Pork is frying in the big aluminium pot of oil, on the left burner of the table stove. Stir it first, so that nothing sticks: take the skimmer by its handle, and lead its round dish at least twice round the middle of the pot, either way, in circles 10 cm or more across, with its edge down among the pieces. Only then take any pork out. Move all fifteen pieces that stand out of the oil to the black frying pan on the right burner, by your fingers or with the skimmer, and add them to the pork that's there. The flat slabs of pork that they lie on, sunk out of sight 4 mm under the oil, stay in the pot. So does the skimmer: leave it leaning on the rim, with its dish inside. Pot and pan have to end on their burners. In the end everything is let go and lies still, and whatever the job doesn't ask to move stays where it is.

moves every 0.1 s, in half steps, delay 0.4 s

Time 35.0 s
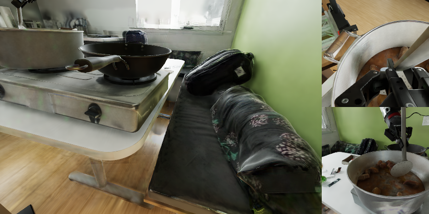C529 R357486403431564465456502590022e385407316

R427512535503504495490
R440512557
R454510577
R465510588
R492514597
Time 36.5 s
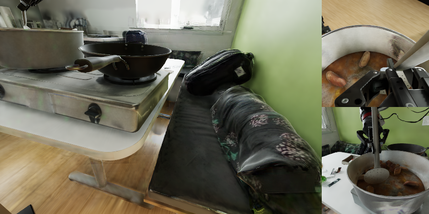C529 R345487431431565468458499591022e386425335

R594504478
R589504458
R583504442502496499490
R575506430503494497490
R554506408501494496490
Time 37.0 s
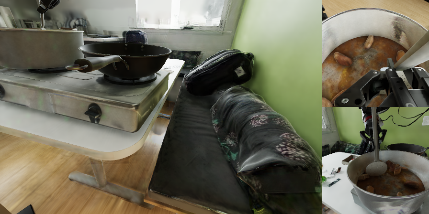C529 R361488433431565468459501591022e391432339

R534502389501494494490
R519502383501494494490
R493504379500496492490
R475508372500498492490
R463512375500500494490
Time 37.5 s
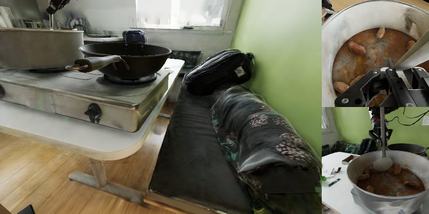C529 R373488425430564468458499591022e395428333

R443516391
R428516408503502495490
R422518425505502495490
R412520441505500495490
R406522456
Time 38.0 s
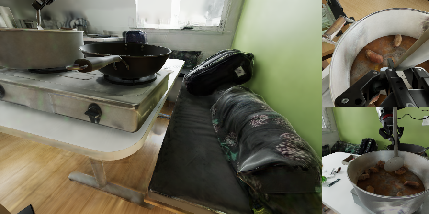C529 R369486409431564466456501590022e391414322

R408522471505500497490
R411518494505502497490
R414514513503504495490
R421512526503504495490
R433510545503504497490
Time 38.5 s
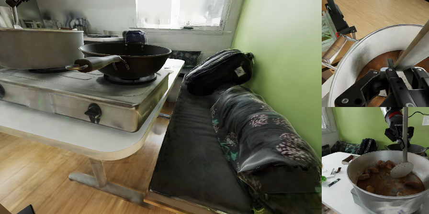C529 R353486403432564465455501589022e383406315

R443510564
R454510577
R477512591
R497514602
R513516602
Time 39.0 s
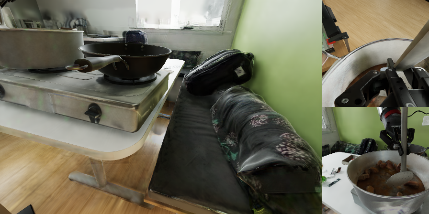C529 R338486407433566466455501589022e380407317

R540516597
R559514585
R563510568
R576512558
R583512546
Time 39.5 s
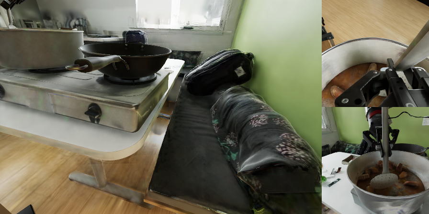C529 R335487423431566469458499591022e382416328

R583510529
R579508516
R568506507
R549504502
R542504496503496497490
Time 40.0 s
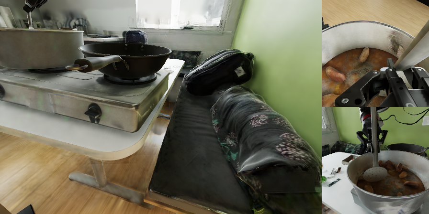C529 R348487432431565468458500591022e387427337

R537506491503496497490
R536506488503496497490
R536508486503494497490
R535508484503494495490
R535506484503494495490
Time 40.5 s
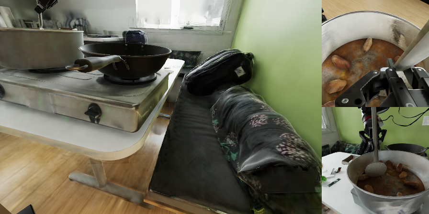C529 R356487434431565468459500591022e389432339

R533506484503494497490
R533506484503494497490
R526506486503494497490
R522506487503494495490
R517504488503494495490
